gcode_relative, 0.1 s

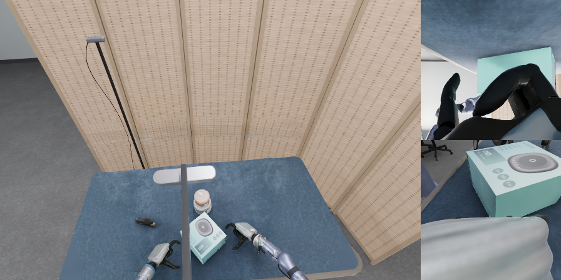R 366 -124 55, -22 84 -50, 97 25 0, 97, tips -16 71 140, -22 153 145, -31 82 98, -43 82 79, -60 84 69. L 298 145 53, 5 -86 -51, 100 6 -1, 96, tips 1 65 145, 7 147 154, 20 80 97, 33 81 78, 48 86 68. Camera -64 -26 1221, 71 -1 -71, -4 -100 -2

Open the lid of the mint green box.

T1 G91 G1 X-1.0 Y-0.1 Z-0.1 A0.0 B0.0 C0.0 S103.0
T2 G91 G1 X-1.9 Y-0.9 Z-1.0 A0.0 B0.0 C0.0 S102.6
